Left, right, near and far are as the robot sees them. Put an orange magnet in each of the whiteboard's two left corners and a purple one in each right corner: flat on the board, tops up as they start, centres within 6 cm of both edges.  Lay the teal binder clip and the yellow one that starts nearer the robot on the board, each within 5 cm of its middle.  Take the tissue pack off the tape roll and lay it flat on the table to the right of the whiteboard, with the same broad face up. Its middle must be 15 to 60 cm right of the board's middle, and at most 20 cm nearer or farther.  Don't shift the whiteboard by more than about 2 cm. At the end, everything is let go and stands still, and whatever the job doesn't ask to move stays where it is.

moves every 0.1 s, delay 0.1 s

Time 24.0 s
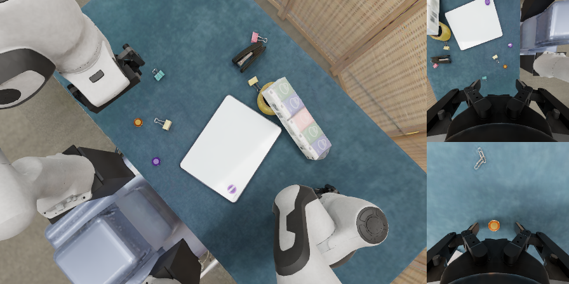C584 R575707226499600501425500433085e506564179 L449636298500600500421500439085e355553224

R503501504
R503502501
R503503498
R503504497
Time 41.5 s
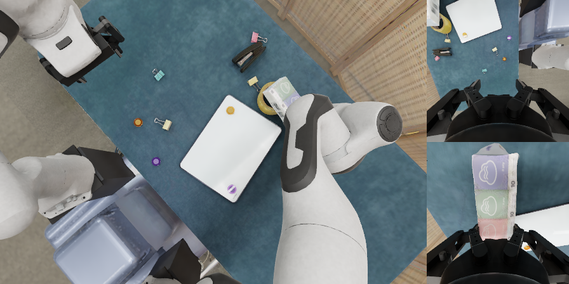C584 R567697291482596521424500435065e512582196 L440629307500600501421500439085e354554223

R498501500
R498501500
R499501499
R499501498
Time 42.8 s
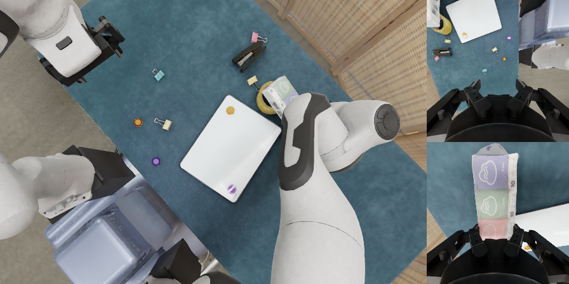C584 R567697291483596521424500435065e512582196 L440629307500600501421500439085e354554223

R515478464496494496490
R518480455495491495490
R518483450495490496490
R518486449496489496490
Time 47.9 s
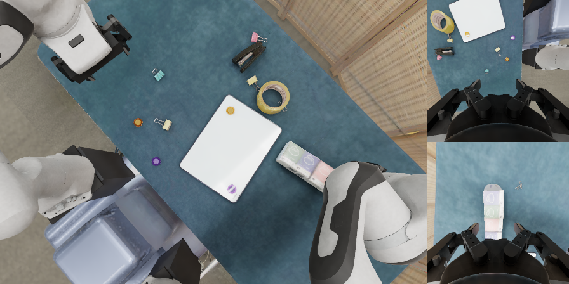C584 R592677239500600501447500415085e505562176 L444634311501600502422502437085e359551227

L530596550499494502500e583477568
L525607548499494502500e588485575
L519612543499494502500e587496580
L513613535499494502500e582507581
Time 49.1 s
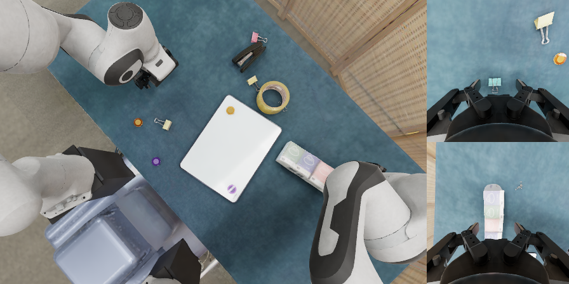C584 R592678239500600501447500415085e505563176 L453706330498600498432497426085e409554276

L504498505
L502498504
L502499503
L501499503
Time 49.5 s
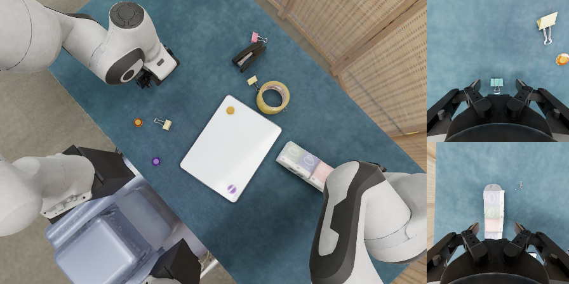C584 R592678239500600501447500415085e505563176 L454706331499600499432498426085e409554277

hold
hold
hold
hold
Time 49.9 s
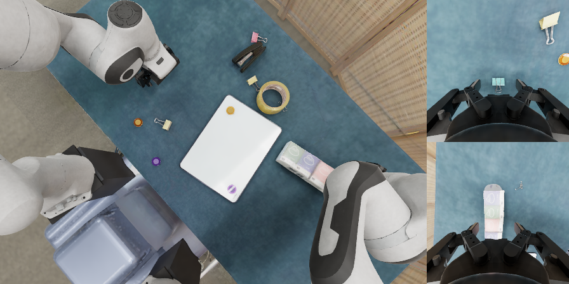C584 R592678239500600501447500415085e505563176 L454705332500600500433500426085e409554277

hold
hold
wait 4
L499501499500500500460
L499500499500500500460
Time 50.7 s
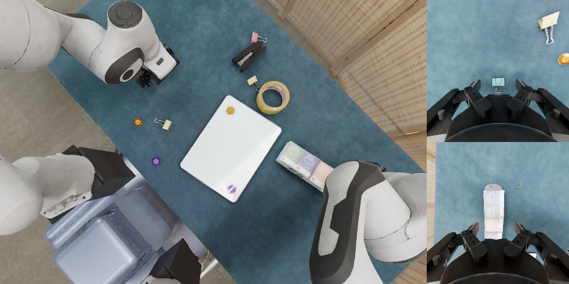C584 R592678239500600501447500415085e505563176 L454705332500600500432500426085e409554277

L500500500500500500460
L500500500500500500460
L500500500500500500460
L500500500500500500460
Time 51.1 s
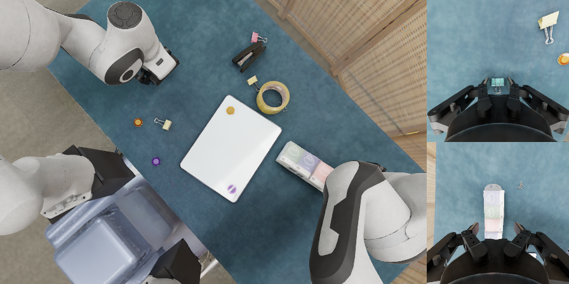C584 R592678239500600501447500415085e505563176 L454706332500600500432500426036e409554277

L500500500500500500470
L500500500500500500471
L500500500500500500471
L506489495
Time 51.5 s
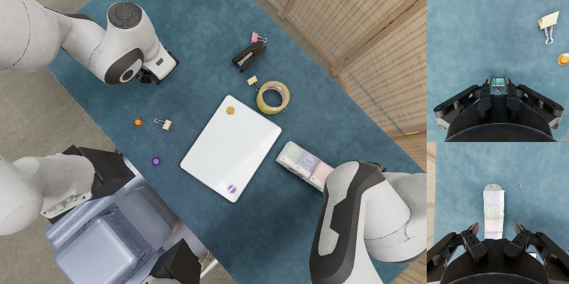C584 R592678239500600501447500415085e505563176 L454706332500600500432500426029e409554277

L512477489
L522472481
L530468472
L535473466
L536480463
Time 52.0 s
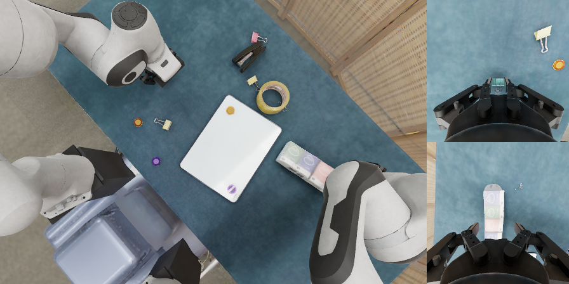C584 R592678239500600501447500415085e505563176 L462700327501600500431501428024e408552272

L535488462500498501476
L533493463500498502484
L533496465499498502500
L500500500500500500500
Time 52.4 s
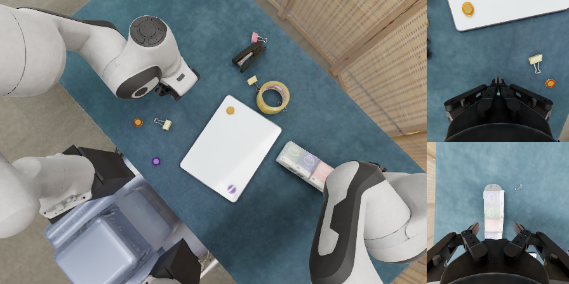C584 R592678239500600501447500415085e505563176 L473698316502600500431501428001e409551268

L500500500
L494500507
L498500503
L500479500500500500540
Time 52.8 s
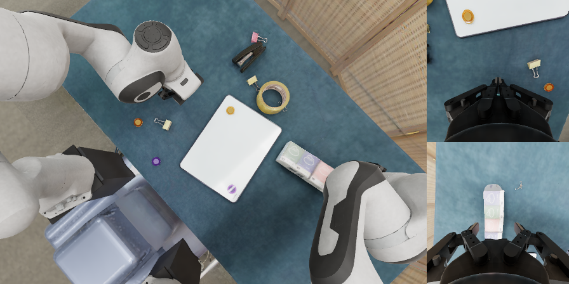C584 R592678239500600501447500415085e505563176 L473698316502600500431501428001e409551268

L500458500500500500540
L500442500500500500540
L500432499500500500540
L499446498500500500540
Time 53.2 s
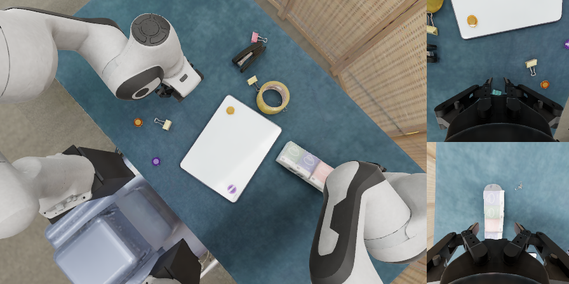C584 R592678239500600501447500415085e505563176 L473690316502600500431501428034e405549264

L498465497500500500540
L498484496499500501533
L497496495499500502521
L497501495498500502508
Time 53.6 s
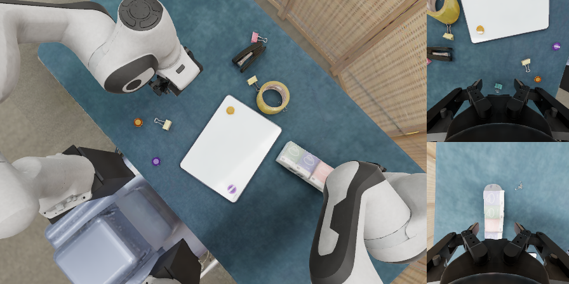C584 R592678239500600501447500415085e505563176 L473679317503600501431503428081e398546257

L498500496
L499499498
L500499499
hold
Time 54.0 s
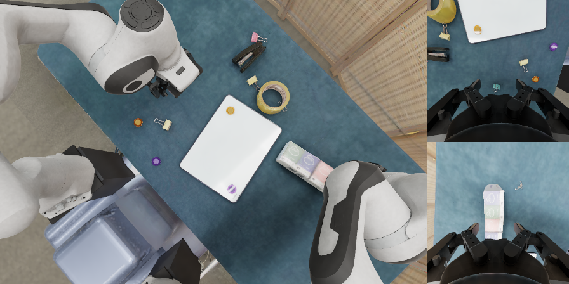C584 R592678239500600501447500415085e505563176 L472679315502600500430501428085e398546257

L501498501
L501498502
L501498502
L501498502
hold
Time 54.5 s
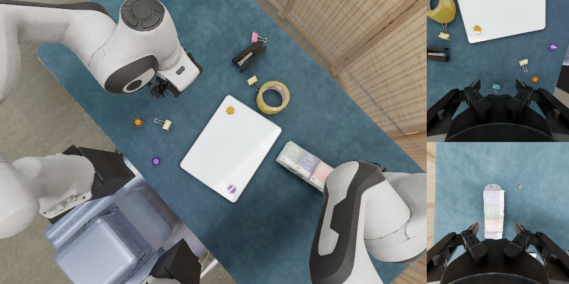C584 R592678239500600501447500415085e505563176 L472679315502600500431501428085e398546257

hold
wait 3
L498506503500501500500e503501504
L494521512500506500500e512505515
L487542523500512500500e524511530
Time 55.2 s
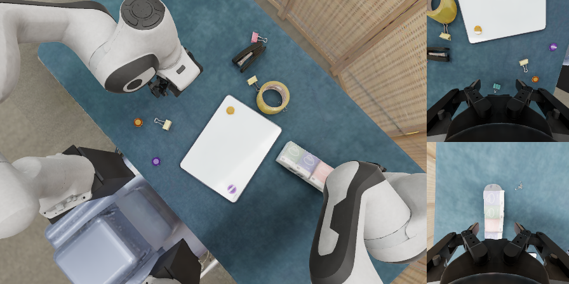C584 R592678239500600501447500415085e505563176 L472679316502600499430501429085e399547259

L478565534500517501500e536518546
L471580538501520501500e543525557
L469582535501519502500e543529558
L475567525501515502500e535526547
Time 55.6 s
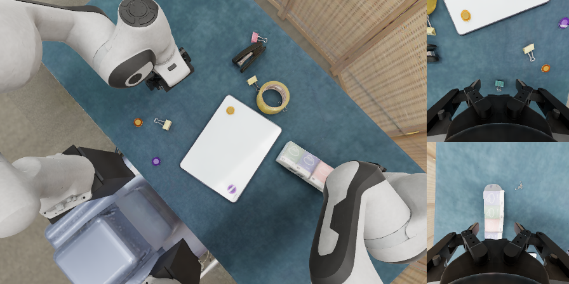C584 R592678239500600501447500415085e505563176 L466692324502600499420501441085e404549266

L486542515501510502500e523518530
L498520510502506501500
L504505508503504500500
L504499507503503499500
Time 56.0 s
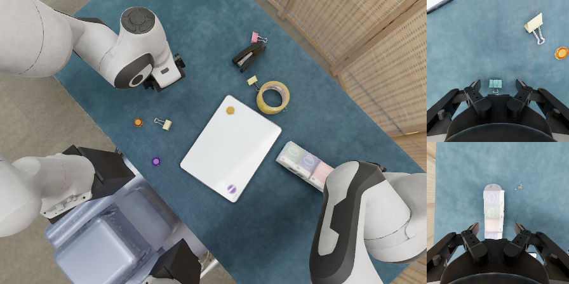C584 R592678239500600501447500415085e505563176 L461706327499600497415498448085e412555276

L503500505503503500500
L501501503502502500500
L500501503
L500502502
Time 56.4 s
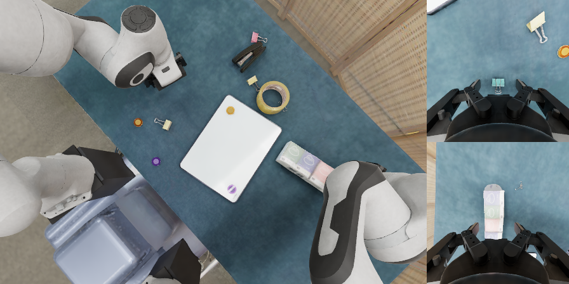C584 R592678239500600501447500415085e505563176 L462706329500600499414499449085e412555276

L499502501
L499502501
L499502500
L499502499
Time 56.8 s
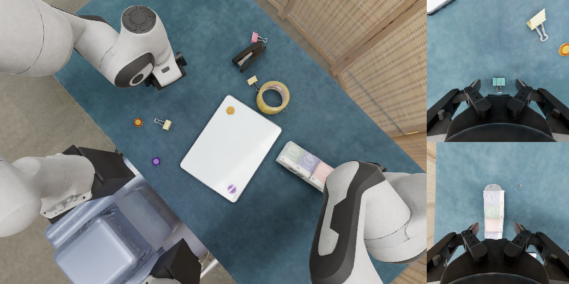C584 R592678239500600501447500415085e505563176 L462706329500600500413500450085e412555276

L500502499
L500502499
hold
hold
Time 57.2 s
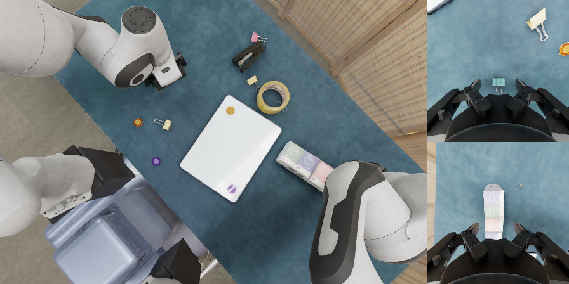C584 R592678239500600501447500415085e505563176 L462706329500600499413500450085e412555277

hold
hold
hold
L500500500500500500460
